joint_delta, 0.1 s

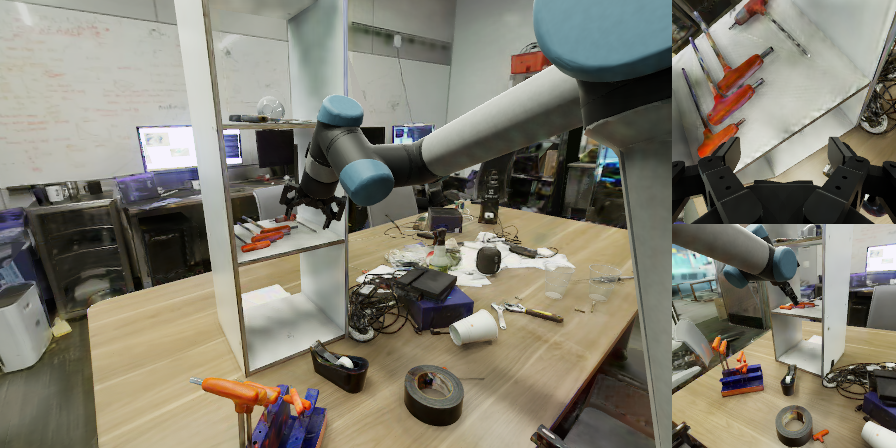R joints -188 -72 95 -148 -90 32, 728 36 396, 57 -7 -82, -54 -78 -31, 78. Camera 90 410 613, 78 -56 -30, -59 -81 -1

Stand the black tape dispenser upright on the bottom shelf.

R471543570415543343499
